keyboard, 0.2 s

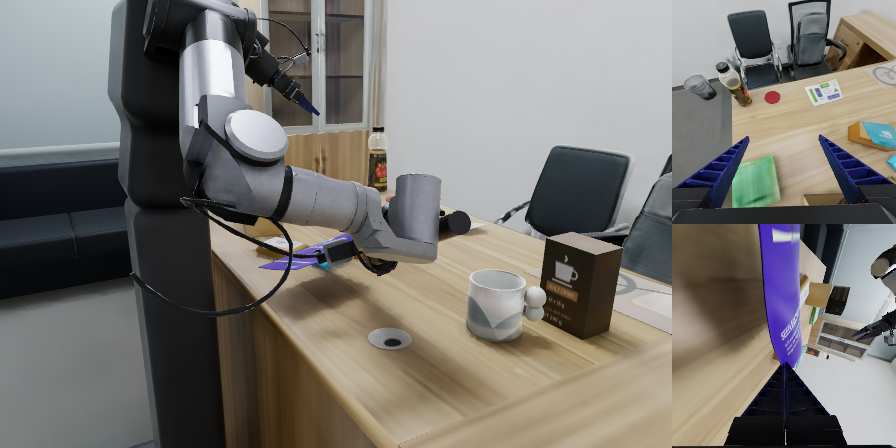R 50 332 942, -29 46 84, -31 -88 37, 3. L -66 122 1522, 77 61 19, 24 0 -97, 103. Camera 427, 0 29 96, 100 0 0

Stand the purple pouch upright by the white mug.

R> r1 w1 x3
